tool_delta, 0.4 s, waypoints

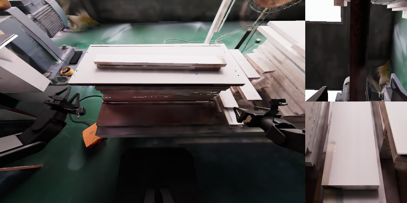R 451 430 207, 0 50 86, 100 -1 0, 98. L -375 364 267, 15 -1 99, 0 100 0, 52. Base. Camera 588, -1 86 51, 100 1 0

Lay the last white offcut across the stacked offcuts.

R496495498501499501501 L500500500500500500501 B500500500
